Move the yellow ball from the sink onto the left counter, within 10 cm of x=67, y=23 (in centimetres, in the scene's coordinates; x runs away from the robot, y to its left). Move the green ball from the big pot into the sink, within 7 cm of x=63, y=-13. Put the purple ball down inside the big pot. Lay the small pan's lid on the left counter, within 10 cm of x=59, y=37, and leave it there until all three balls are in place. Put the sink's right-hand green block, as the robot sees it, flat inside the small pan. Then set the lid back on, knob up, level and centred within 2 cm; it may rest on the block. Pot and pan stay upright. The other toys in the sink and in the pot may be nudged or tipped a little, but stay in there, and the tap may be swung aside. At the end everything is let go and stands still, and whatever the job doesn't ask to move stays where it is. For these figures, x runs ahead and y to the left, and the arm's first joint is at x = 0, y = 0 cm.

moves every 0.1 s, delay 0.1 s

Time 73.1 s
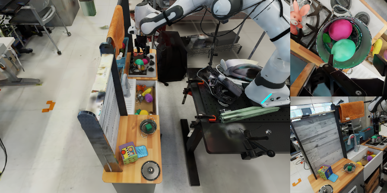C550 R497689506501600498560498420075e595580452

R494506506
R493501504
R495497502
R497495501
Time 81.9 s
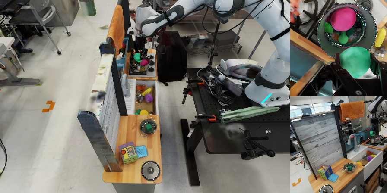C550 R493688499492600496559501419055e596575453

R512506460500505499490
R509511456500506500490
R507509463500505500490
R506510463501505500490
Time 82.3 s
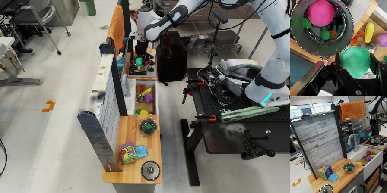C550 R496691484492600494554499416055e597567450

R505510464501506500490
R505512462502507500490
R505510470502505499490
R504512469503505499490
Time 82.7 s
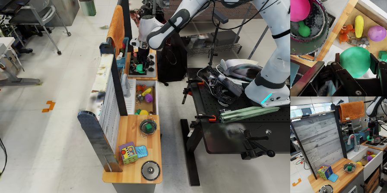C550 R498694474492599494549499413054e597564447

R504513469503506499490
R503516465503507500490
R502513472503505500490
R502515471502505500490
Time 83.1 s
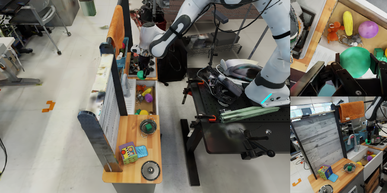C550 R499700461492599494542498409054e594563443

R501516471502505500490
R501519468502506500490
R499516474503504500490
R498521473503504500490
